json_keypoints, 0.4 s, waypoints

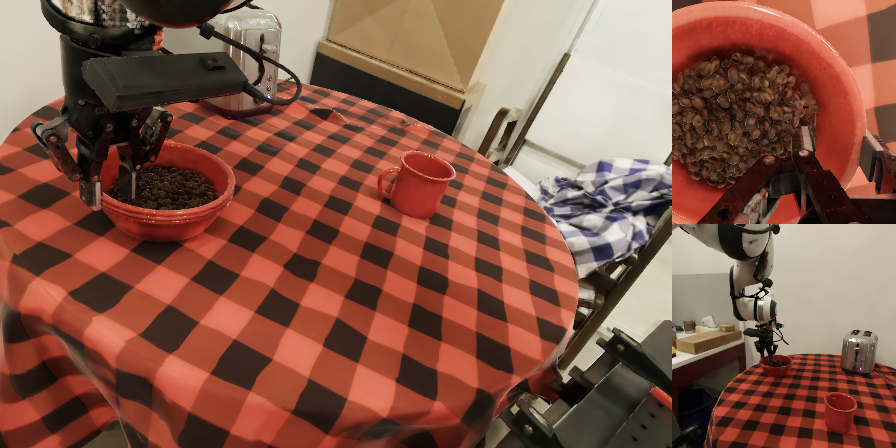R 618 319 57, 0 3 -100, -31 95 3, 35. Camera 186 419 349, 57 -60 -55, -59 -77 24
{"arm": {"points": [617.3, 314.5, 177.4, 626.0, 292.6, 56.6, 609.2, 344.6, 58.3]}}

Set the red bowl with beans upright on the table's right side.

{"arm": {"points": [614.1, 305.1, 181.3, 618.3, 295.8, 58.7, 600.9, 346.7, 66.2]}}
